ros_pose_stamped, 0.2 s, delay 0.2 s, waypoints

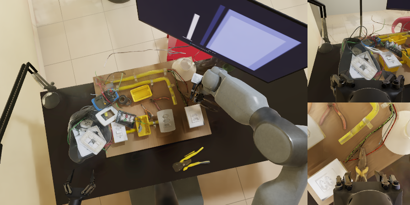R 525 -297 80, -3 2 -100, 82 -58 -4, 62. L 306 329 174, 80 -23 -56, -28 -96 0, 89. Camera 414 -28 1111, 13 -4 -99, -25 -97 0
right_pose: {position: {x: 0.5252, y: -0.2973, z: 0.0797}, orientation: {x: -0.888, y: -0.460, z: 0.007, w: 0.017}}
right_gripper: {position: 0.0617}
left_pose: {position: {x: 0.3063, y: 0.3290, z: 0.1741}, orientation: {x: 0.873, y: -0.126, z: 0.467, w: 0.065}}
left_gripper: {position: 0.0894}

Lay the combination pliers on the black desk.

right_pose: {position: {x: 0.4888, y: -0.3506, z: 0.0660}, orientation: {x: -0.872, y: -0.479, z: -0.053, w: 0.088}}
right_gripper: {position: 0.0619}
